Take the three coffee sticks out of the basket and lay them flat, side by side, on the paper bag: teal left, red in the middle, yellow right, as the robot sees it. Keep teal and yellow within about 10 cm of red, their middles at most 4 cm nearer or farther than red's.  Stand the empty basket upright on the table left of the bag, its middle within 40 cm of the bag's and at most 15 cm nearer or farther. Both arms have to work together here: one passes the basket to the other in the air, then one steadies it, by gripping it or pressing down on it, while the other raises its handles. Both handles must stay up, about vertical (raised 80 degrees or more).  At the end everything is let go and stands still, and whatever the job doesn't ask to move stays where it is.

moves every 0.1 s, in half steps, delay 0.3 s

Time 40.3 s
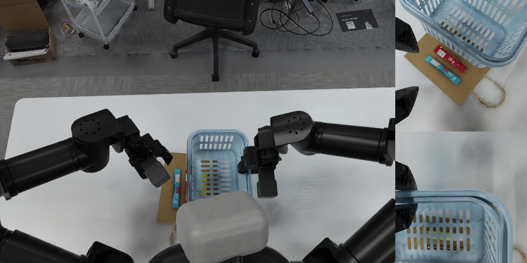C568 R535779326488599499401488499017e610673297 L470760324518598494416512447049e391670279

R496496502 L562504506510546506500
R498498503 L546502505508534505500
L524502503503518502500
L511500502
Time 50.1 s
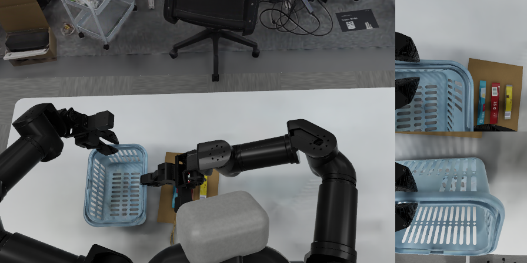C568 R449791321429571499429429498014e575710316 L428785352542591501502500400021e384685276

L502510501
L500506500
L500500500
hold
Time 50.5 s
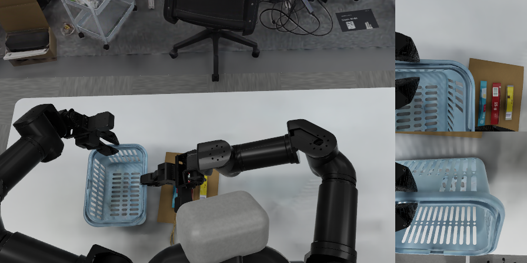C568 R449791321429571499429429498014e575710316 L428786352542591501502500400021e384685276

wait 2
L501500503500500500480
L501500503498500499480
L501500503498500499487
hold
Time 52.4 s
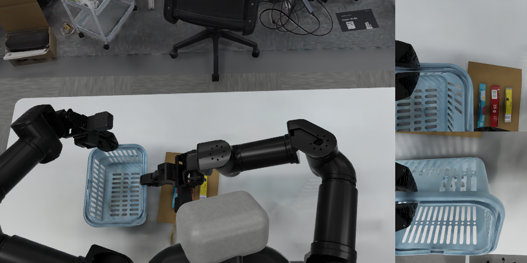C568 R449791321429571498429429498014e575710316 L428783352542591505502505400004e382686273

L503460481517500499497
L504464479515498498497
L506468480515498498497
L506476483513500499496
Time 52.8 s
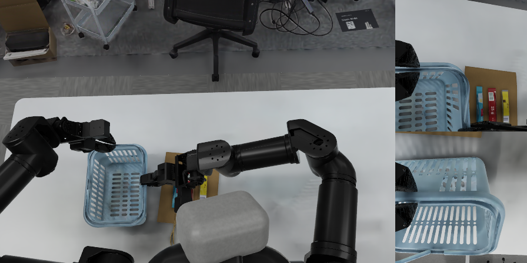C568 R449791321429571499429429498014e575710316 L427774350541590516501517401004e377692260

L509480486509500496496
L507484493499500497524
L506490499492500497524
L499496509481500500520
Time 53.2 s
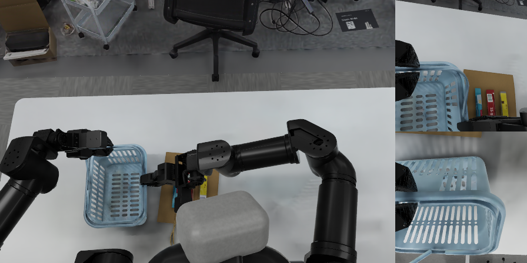C568 R449791321429571499429429498014e575710316 L427769346541588525502526404005e375707249

L492502516476498501509
L483514515475498506500
L486530508473498505500
L489534503481498504500
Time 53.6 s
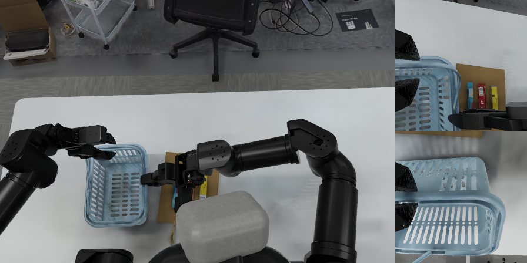C568 R449791321429571499429429498014e575710316 L430767345545588516502517401026e375700253

L492530502491500504500
L495518490
L496506481
L498488473
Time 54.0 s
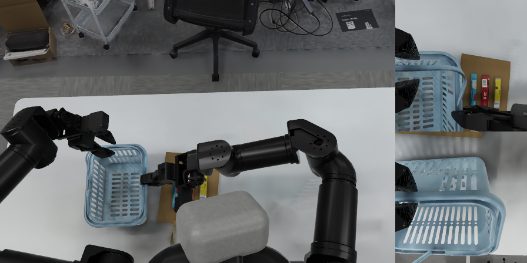C568 R449791321429571499429429498014e575710316 L429772346543590502502501400028e379685265

L501474472
L501466468
L502464466
L505466465
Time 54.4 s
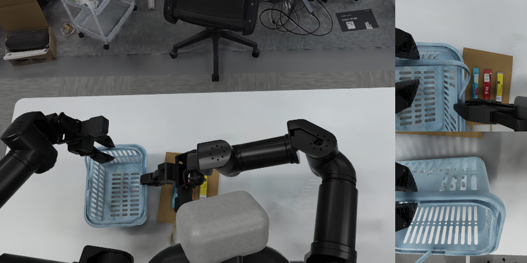C568 R449791321429571499429429498014e575710316 L428772341542591500501500400028e378688261

L506468464
L510474461
L509478463
L505486470
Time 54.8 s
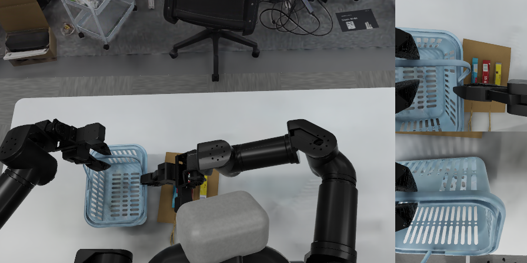C568 R449791321429571499429429498014e575710316 L427766332541591499501498400028e375701252

L502492478
L499476497e496484495
L500456512e491456514
L494456480502498504492
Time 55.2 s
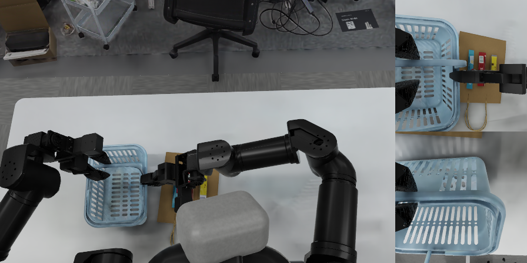C568 R449791321429571499429429498014e575710316 L428763325542591500501500400028e376716245

L494468437502498501492
L505494402501498498493
L504514389e536570386
L505554397e544550369
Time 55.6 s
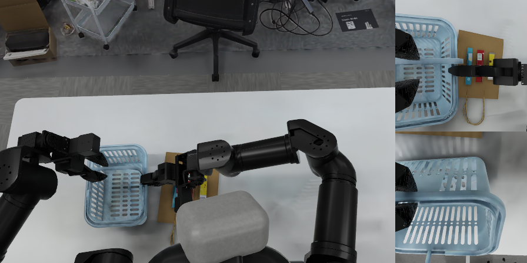C568 R449791321429571499429429498014e575710316 L428756320542591499501499400025e376716242

L498586413
L500600432
L503600446e541488401
L504580467e515464439
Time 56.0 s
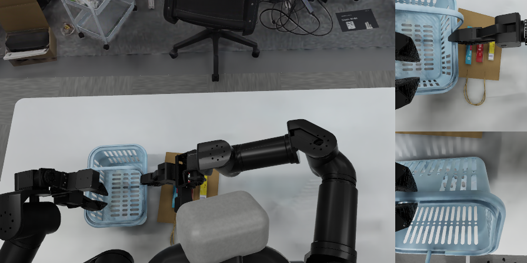C568 R449791321429571499429429498014e575710316 L429762299542591500501500400021e383728222

L498562480
L498532496
L498512499
L498502503
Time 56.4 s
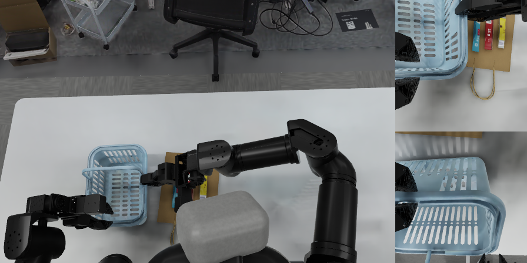C568 R449791321429571499429429498014e575710316 L429779291542591501501500400020e390728206

L497502505
L497502505
L497502505
hold
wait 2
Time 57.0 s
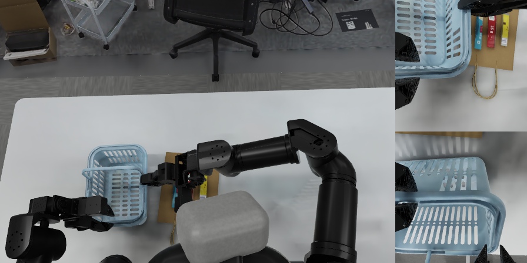C568 R449791321429571499429429498014e575710316 L429782290542591500501499400020e390727205

hold
L500502500
L501506498502498501500
L501508498
L503508495e493474493
L502504497498498499500e489470495
L497504493
L499506497
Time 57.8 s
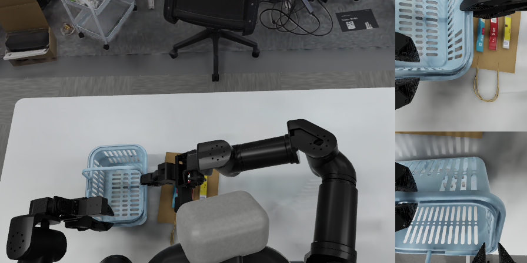C568 R449791321429571499429429498014e575710316 L429783291542591502503501400020e390727204

L501508498
L501508498
L499508497e494484499
L499508497e494482499
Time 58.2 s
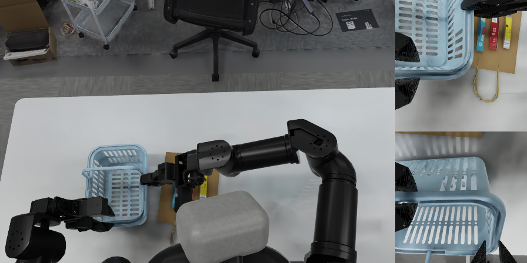C568 R449791321429571499429429498014e575710316 L429784290542591502504500400020e389723204

L499508497
L501504498
L501506498
L501508498
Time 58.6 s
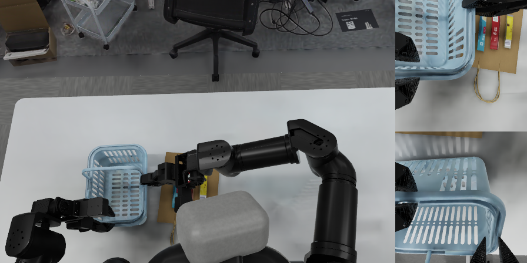C568 R449791321429571499429429498014e575710316 L429786290542591502504500400020e388722204

L500500500
L500500500
L500498500
L500496500
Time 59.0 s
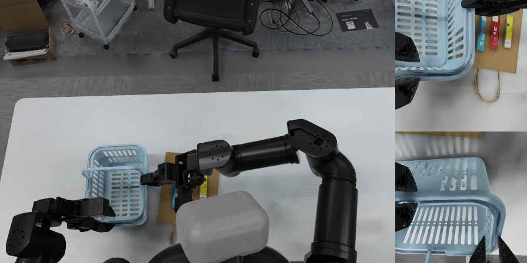C568 R449791321429571499429429498014e575710316 L429786290542591502504500400020e388721204

hold
hold
hold
hold
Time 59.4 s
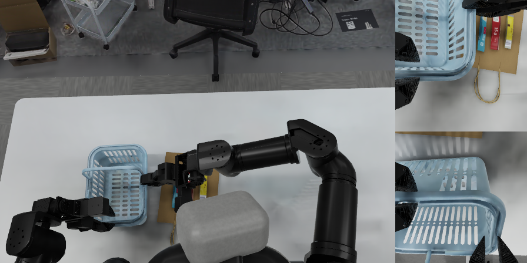C568 R449791321429571499429429498014e575710316 L429786290542591501504500400020e388721205

L500498493502502501480
L500498488503502499480
L500500488500500500487
L499502494
hold
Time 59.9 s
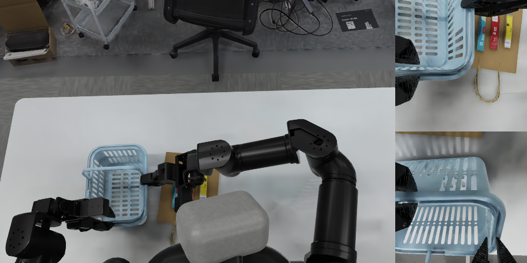C568 R449791321429571499429429498014e575710316 L429785290542591502503501400009e388721204

hold
hold
hold
hold
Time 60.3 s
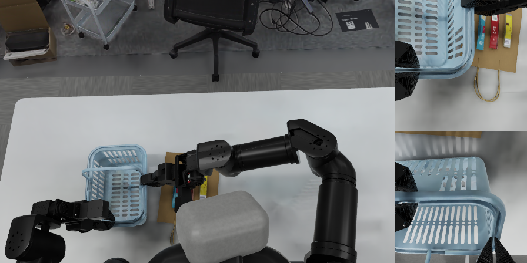C568 R449791321429571498429429498014e575710316 L429785289542591502503501400003e389721203

L500496500496500500498
L499490502494500499498
L500476504491502499498
L501466506487502499498
L500460512486502500498
L499458516484500499498e462466564
L500458519484500499497e462458568
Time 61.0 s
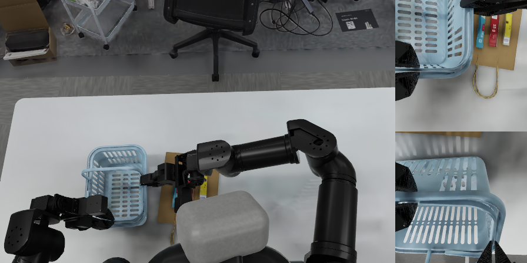C568 R449791320429571498429429498014e575710316 L429782289543590497503495400004e386720207

L498462522485502502498
R500500496 L496466526487502501500
R500500496 L496468528488500500500
R500500496 L497476524490500501500
